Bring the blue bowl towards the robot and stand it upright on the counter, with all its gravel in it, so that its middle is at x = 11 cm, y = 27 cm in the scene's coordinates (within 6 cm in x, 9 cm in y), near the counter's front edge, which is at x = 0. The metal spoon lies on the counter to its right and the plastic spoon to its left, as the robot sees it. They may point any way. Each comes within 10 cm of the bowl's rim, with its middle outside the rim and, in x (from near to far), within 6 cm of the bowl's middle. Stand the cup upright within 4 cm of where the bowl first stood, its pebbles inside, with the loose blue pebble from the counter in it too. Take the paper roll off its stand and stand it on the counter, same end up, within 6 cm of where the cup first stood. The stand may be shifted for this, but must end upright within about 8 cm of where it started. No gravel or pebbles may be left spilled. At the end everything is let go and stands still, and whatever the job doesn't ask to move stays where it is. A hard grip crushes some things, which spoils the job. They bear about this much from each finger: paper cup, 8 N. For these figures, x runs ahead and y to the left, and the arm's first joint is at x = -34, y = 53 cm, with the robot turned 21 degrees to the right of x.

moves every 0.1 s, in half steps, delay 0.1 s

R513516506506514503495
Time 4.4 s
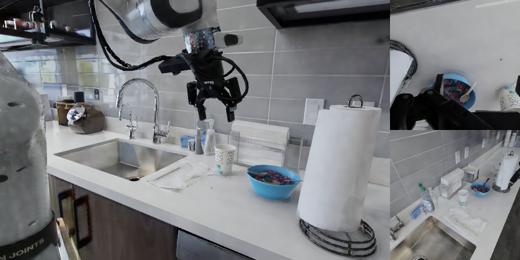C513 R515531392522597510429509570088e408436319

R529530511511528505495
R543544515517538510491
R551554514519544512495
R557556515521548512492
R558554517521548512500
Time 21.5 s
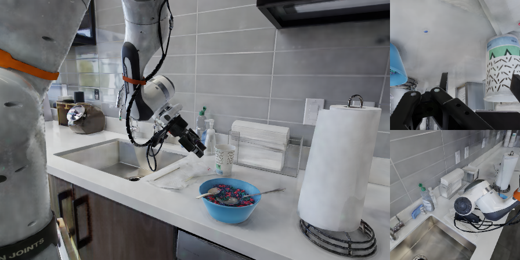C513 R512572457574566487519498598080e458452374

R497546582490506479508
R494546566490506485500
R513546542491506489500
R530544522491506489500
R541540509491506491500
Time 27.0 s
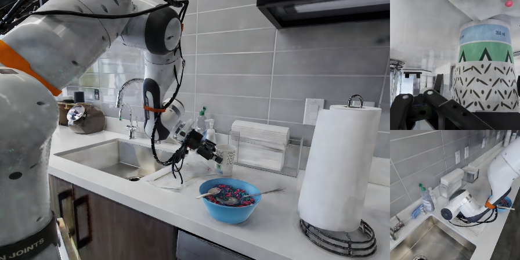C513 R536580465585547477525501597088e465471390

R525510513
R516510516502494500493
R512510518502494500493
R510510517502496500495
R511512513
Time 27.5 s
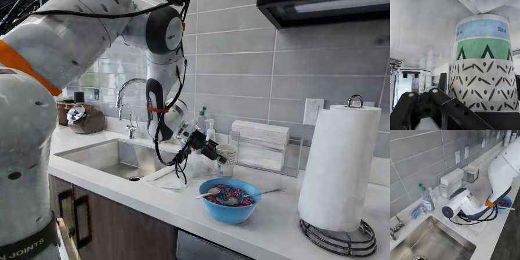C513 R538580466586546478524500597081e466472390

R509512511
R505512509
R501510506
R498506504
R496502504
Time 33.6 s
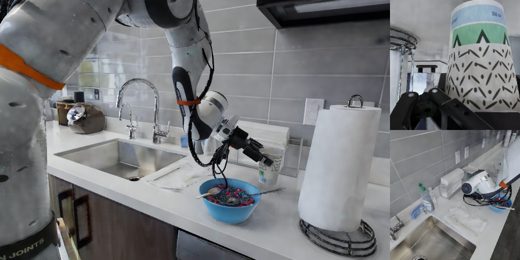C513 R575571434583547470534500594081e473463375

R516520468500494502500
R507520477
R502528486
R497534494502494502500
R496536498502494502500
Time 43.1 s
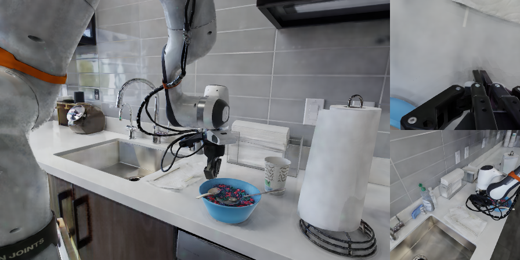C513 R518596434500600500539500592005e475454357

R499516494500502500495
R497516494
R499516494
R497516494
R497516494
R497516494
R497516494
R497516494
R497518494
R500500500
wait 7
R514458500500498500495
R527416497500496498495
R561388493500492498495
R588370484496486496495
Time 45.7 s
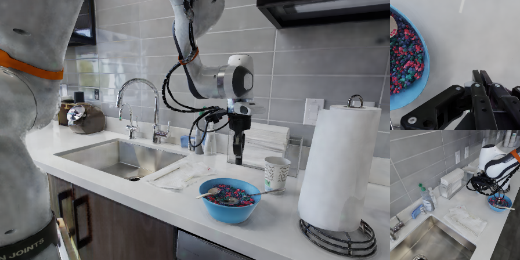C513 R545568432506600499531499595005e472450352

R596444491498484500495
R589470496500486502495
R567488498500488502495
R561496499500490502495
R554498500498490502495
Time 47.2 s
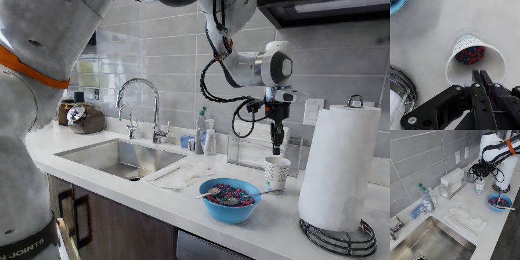C513 R571562430507600500522498598005e482459352

R510494499496494498495
R506492497496494498495
R504492496496494498495
R504492496496496500495
R504492496
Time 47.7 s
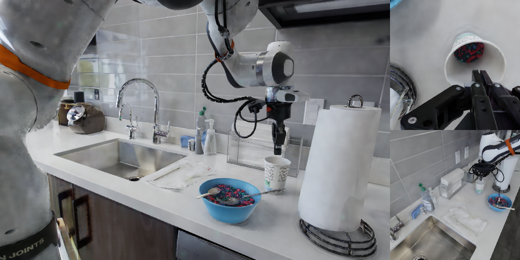C513 R572562430508600500520499598005e483459353

R502494498
hold
hold
hold
hold
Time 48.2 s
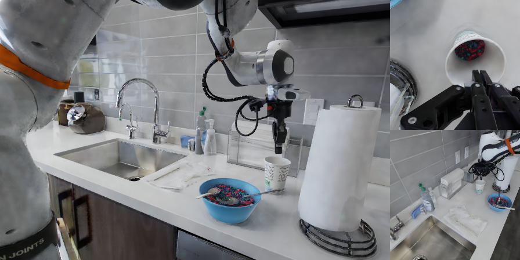C513 R573561430508600498520500598005e483460353

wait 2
R502526502
R502548502
R504550504
R503554506
R505548509
R505542509
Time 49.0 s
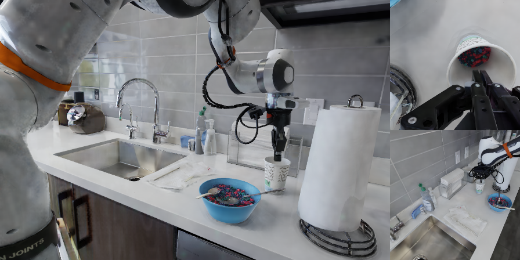C513 R572569429506600497519502598005e485462354

R505534507504502496495
R503528506505502495495
R503524506505504495495
R501522506502504496495
R498520504
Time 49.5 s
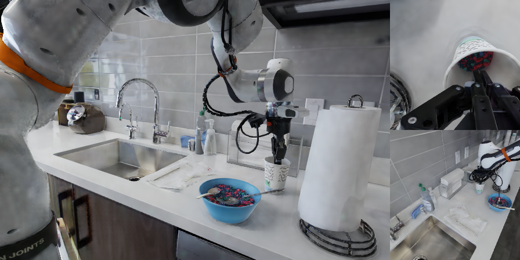C513 R573575430507600497518501598005e487465355

R497520506502504496495
R499518506504504496495
R499512506504504496514
R500508504504504496507
R500504504502504496506
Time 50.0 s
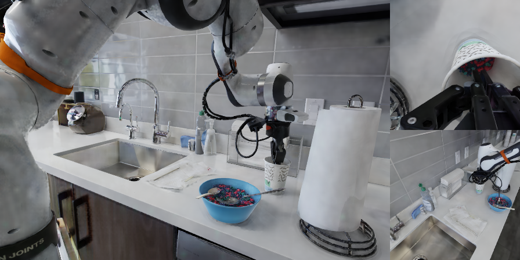C513 R573577430506600497518501598010e488466356

R500502504502504496500
R500502504502504496500
R500502504504504496500
R498502502502504496500
hold
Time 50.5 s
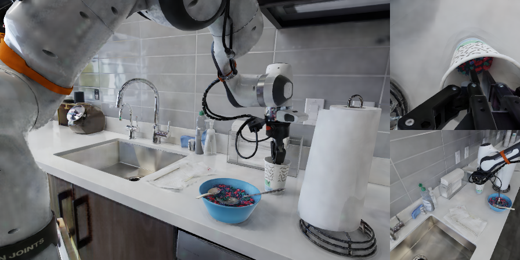C513 R573578431508600498519500598012e488466356

R496500498
R496496498
R498494496
R498494496
R498494496
R498494498
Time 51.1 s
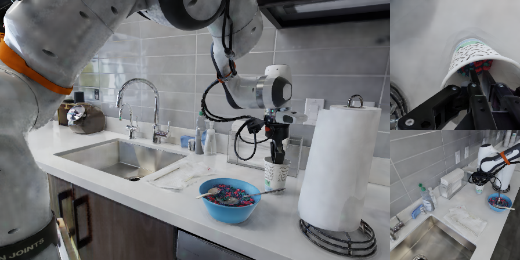C513 R573578430508600499519500598012e487466356

R498496498
hold
hold
hold
hold
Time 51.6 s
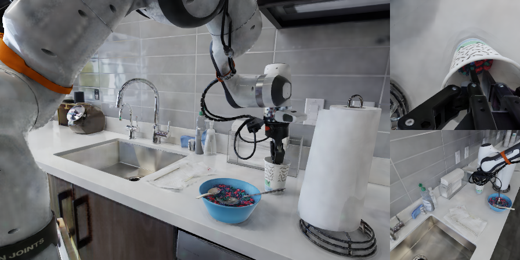C513 R573577430509600498519500598012e486464355

hold
R498452502
R496404502
R485376476499500494510
R472366448497500490510
R460392425496498485524
R452422408494498483517
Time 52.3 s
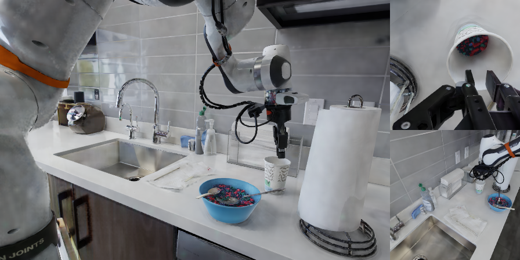C513 R574559426517599497521499598024e478456353

R451446406496498481515
R456468424498498486506
R460470425496498483516
R465464423496498481516
R467458418495498477513
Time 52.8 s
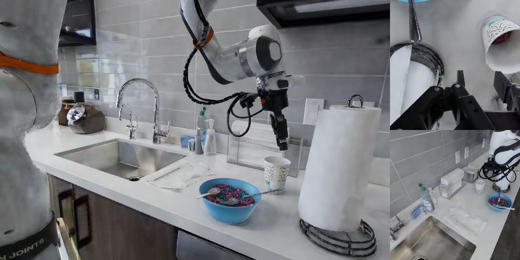C513 R568551412527596495520499598051e463443347

R472462430494498481500
R470460428494498479516
R470456428495498477516
R469452420495498475514
R473460434494498481505
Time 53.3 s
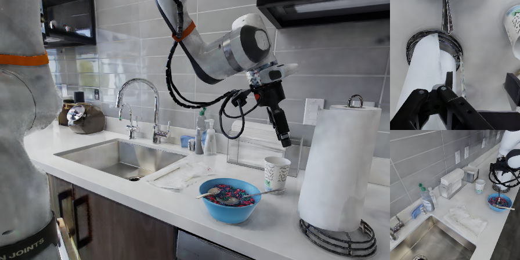C513 R564544399539592493520499598070e450437344

R478458431494498479516
R484456430493498475516
R488456428493498475513
R490468447494498481500
R510476465496498483500
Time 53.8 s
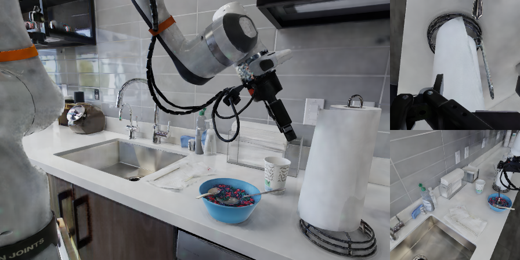C513 R561537384552585490521499598088e435434342

R526484483496498485500
R539490490496496485500
R543496495497496488500
R542500501497496492500
R540502507499498494500
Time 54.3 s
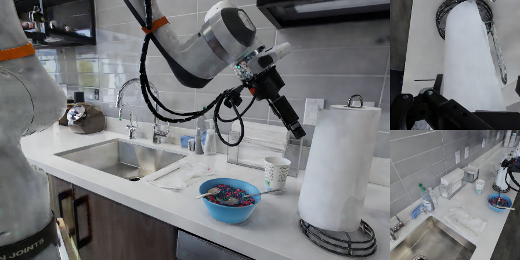C513 R564534379559580488521500598088e433434341

R539502511499498494500
R541498513499496494500
R543498515499496494500
R543498515498496496500
R536500516
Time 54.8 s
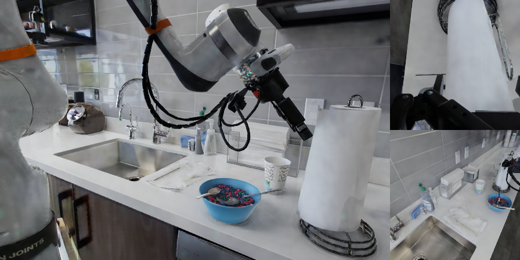C513 R567534378562577487521500598088e434434341

R532500518
R528500519
R526500519
R524498519
R524498519
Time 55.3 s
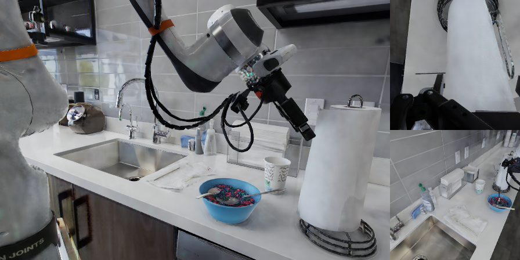C513 R568534378562577487521500598088e436434341

R522500515
R517502510
R509502505
hold
hold
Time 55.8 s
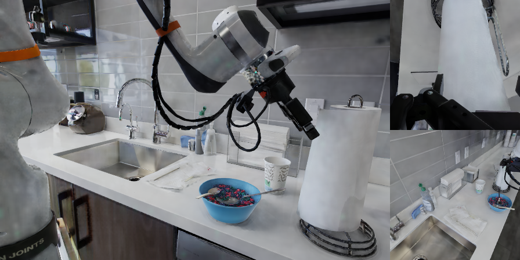C513 R571535380563577488519500598088e439434341

R496498498
R495498495
R495498495
R495498495
R495498495
R495498495
R495498495
R495498495
R495498495
R494498497
R496500498
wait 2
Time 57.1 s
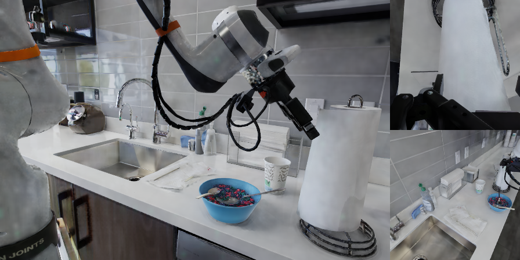C513 R571534380563577488519500598088e439434341

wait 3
R523500495
R544500487
R566500484
R578504485
R571508492
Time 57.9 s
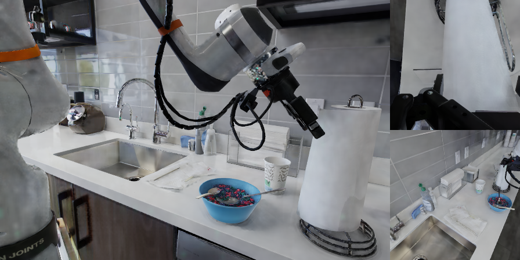C513 R575533377563576487521500598088e441435341

R567512498
R561512499
R552510500
R548510500
R544510499
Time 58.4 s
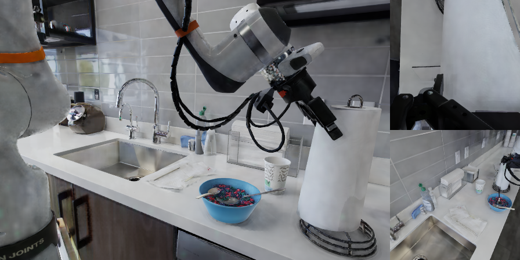C513 R583533376563577487521499598088e447436340

R542510501
R540510499
R540510499
R541510497
R536510498
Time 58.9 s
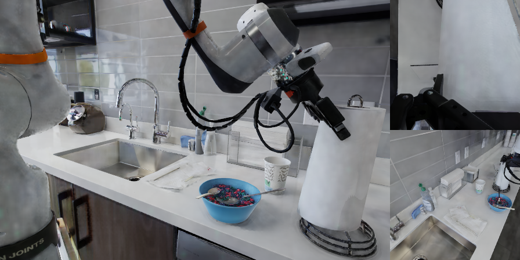C513 R586533376563576487521499598088e451437339

R530512499
R524512499
R520512498
R520510498
R518510498
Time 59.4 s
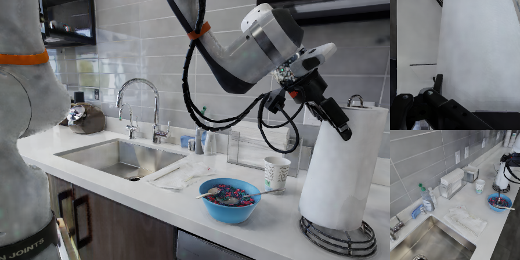C513 R588533376563577487520500598088e453438339

R518510500
R512508499500498500460
R508506501500498500460
R502504500502500500460
R498506502502500500460
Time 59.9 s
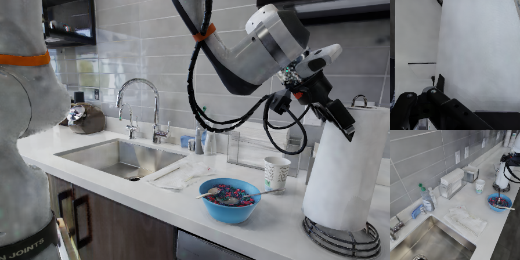C513 R591534375563577487519500598083e455438339

R496506502502500500460
R496506504502500500460
R496506504
R496506504
R496506504
R496506504
R496506502
R496506502
R496506502
R496506504
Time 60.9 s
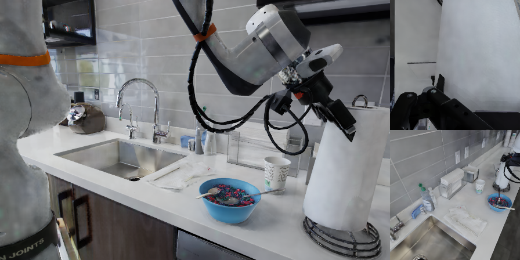C513 R591534375563576488519500598083e454438339

R496506504
R496506504
R496506504
R496506504
R490480503
R483454504
R477430505
R471406507
R467382504
R466368500
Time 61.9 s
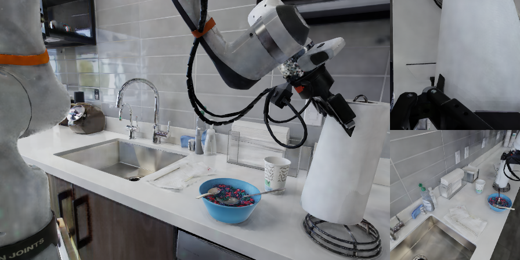C513 R590528376562578490519497598083e451437339

R468352498494500499490
R470340499494500499490
R476332499494500499490
R480330500
R482332498
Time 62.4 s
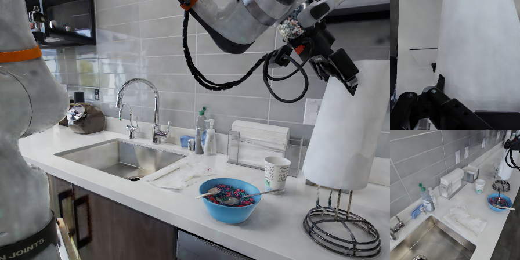C513 R588503376563577489520498598083e440434340

R484334498
R486336500
R486336502
R485336506
R485338506
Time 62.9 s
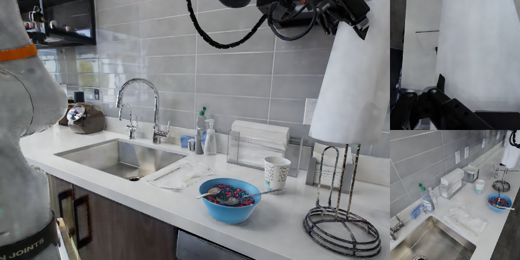C513 R588477375564576487521499598083e435434341

R485338508
R487338511500496504490
R488382513502494504490
R494426515502494504490
R496466516501494506490
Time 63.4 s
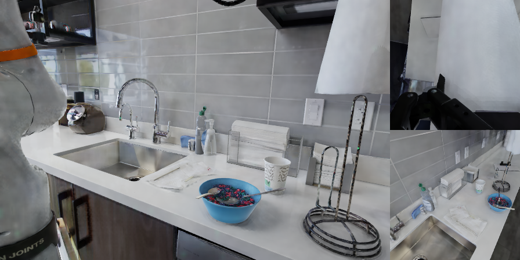C513 R587454374564575486522500598082e436434341

R496482516501494506490
R492482515501494506490
R488478513502494504490
R487476511
R489482507
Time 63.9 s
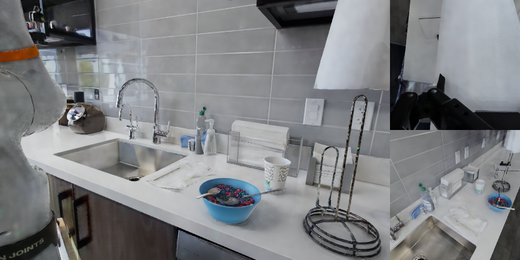C513 R587452376563577488520499598082e438434341

R492492501
R496500498
R496504496
R496504496
R496504498
